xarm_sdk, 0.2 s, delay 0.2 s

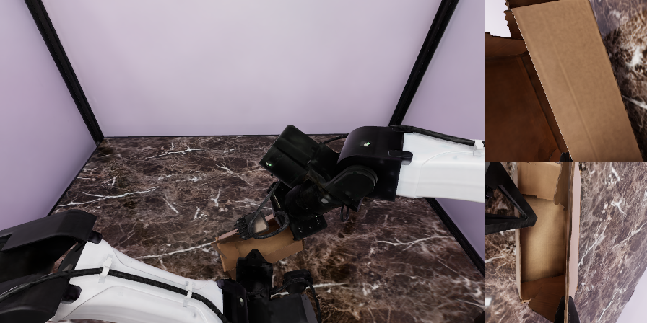R 222 -68 168, 39 27 -88, 80 36 47, 1. L 195 -21 69, 93 -8 -35, -35 4 -94, 0. Camera -87 1 580, 76 0 -65, 0 -100 -1
right.set_servo_cartesian([222.2, -68.1, 168.3, 151.9, -4.4, 116.5])
right.set_gripper_position(7)
left.set_servo_cartesian([194.9, -20.6, 69.1, -110.5, 0.7, -95.1])
left.set_gripper_position(0)

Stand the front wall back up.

right.set_servo_cartesian([221.6, -68.3, 168.4, 152.1, -4.5, 116.5])
right.set_gripper_position(0)
left.set_servo_cartesian([190.7, -22.5, 63.8, -111.4, 1.6, -95.6])
